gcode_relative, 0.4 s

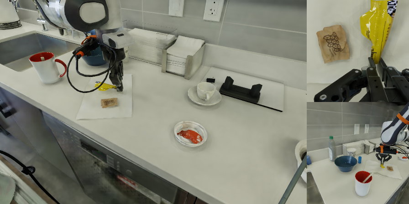R 468 -38 28, -3 -6 -100, 86 50 -6, 11. Camera 66 -427 399, 67 40 -63, 51 -86 0

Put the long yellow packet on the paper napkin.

G91 G1 X0.0 Y0.9 Z-1.7 A0.1 B0.1 C0.1 S27.7
